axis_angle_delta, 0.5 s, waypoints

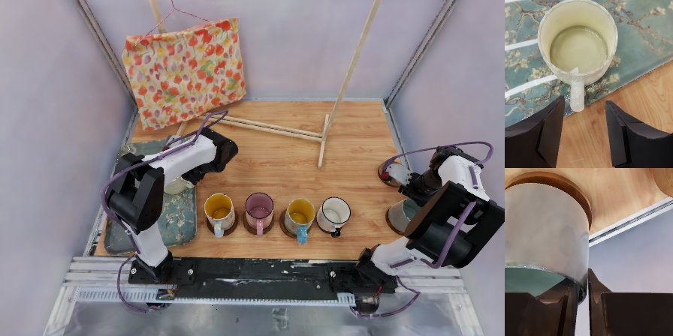R 213 -507 92, 10 -5 -99, 86 -49 11, 9. L 302 251 123, 29 77 -57, 94 -34 2, 42. Camera -117 12 856, 51 2 -86, 2 -100 -2

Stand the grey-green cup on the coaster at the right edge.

right position: 0.0 0.0 -0.1; rotation: -0.93 0.38 0.01 0.1; gripper: 0.0
left position: -0.5 0.1 -0.2; rotation: 0.65 0.65 -0.39 2.7; gripper: 4.2
